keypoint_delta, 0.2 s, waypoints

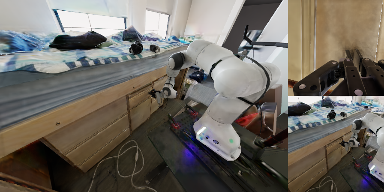R 94 657 955, -78 35 52, -29 -94 19, 12. Camera 111, 2 59 81, 100 -4 0

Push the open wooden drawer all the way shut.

R540477511500499503499491504
